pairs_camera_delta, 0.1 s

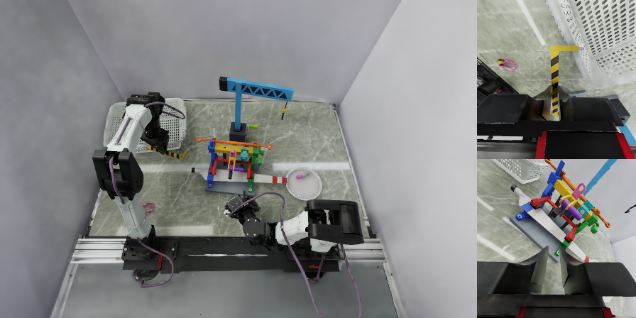R 12 138 900, -37 -75 55, 78 -57 -24, 25. L -308 -37 944, -23 48 85, 42 -73 53, 13. Camera 952, 2 -50 -86

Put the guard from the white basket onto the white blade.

R: position x=-26 y=+2 z=-9 rotation rx=+2.8 ry=+3.3 rz=-10.2 grip=+1 | L: position x=+25 y=+21 z=-15 rotation rx=+1.1 ry=+1.8 rz=-1.8 grip=-13
